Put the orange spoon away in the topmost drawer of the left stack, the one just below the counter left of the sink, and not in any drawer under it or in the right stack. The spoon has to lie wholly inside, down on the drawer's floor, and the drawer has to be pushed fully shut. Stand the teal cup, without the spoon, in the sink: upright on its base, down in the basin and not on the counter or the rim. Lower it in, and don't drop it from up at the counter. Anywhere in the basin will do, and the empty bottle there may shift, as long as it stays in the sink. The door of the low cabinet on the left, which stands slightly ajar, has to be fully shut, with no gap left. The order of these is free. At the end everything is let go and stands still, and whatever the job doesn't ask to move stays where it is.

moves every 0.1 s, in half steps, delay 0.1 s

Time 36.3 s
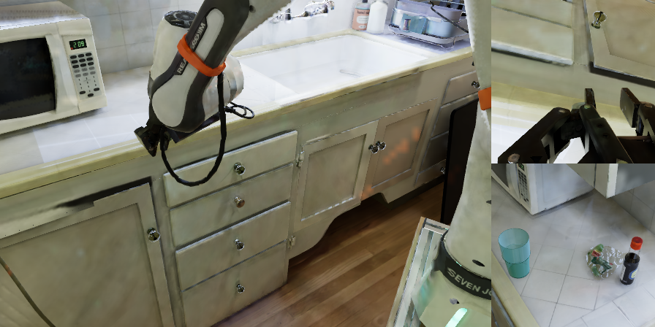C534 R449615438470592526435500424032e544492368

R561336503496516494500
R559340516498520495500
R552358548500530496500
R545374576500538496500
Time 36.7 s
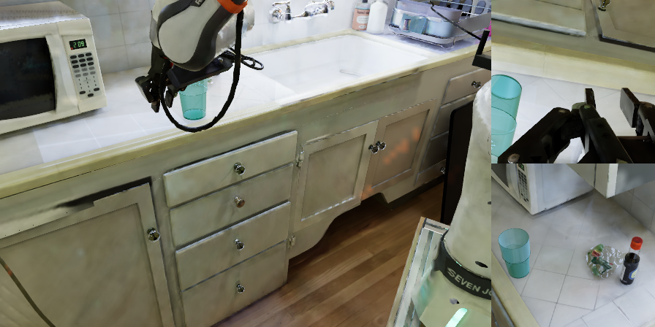C534 R453592442471591528430500428032e558483364

R534416612503548495500
R523452638506554492500
R514486649507556490500
R505508654509554491500
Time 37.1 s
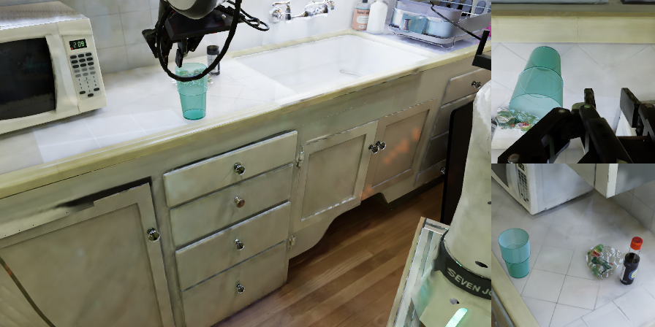C534 R458573460476591535415499447032e561482365

R499518629507546490500
R497518601507536490500
R496514558504524491500
R498508528502516492500
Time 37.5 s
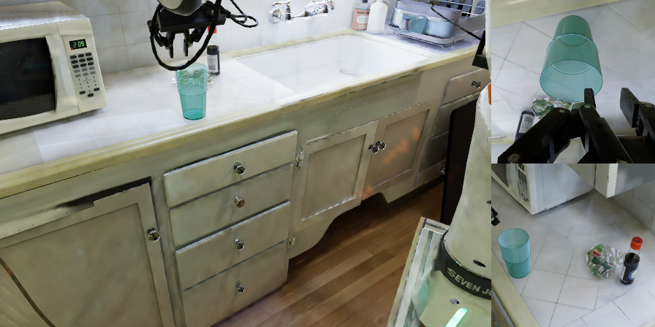C534 R459573477485589542407501464032e552487370

R501504507499510493500
R507502499498508495500
R511502496498506495500
R513504495496506494500
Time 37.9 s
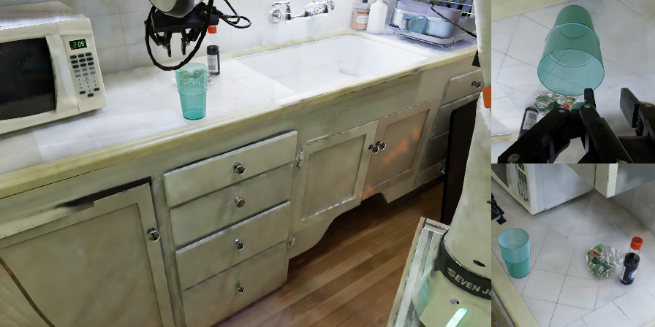C534 R457574481488589544405502468032e548490371

R512504495498504495500
R506502496
R504502497
hold
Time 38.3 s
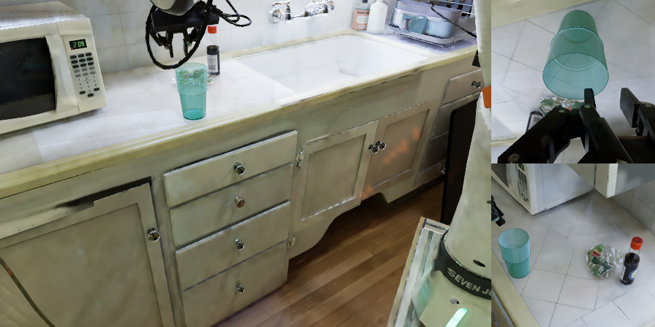C534 R459574481490590543405504470032e548490371

hold
hold
hold
hold
